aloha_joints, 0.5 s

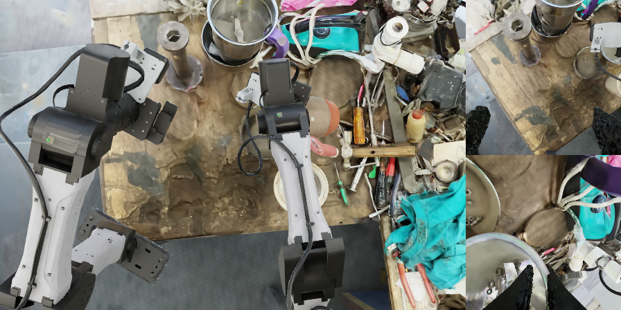R joints 38 135 120 -52 21 -63, 472 62 178, 51 -7 -86, 86 13 50, 14. L joints 13 77 100 -84 6 10, 277 278 405, 48 0 -88, 2 -100 1, 94. Camera 175 55 1188, 12 6 -99, 50 -86 1
[0.230, 1.352, 1.743, -1.471, 0.109, 0.175, 1.00, 0.667, 2.365, 2.099, -0.902, 0.373, -1.104, 0.15]

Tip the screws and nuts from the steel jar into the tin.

[0.230, 1.352, 1.743, -1.471, 0.109, 0.175, 1.00, 0.665, 2.385, 2.115, -0.918, 0.368, -1.098, 0.00]
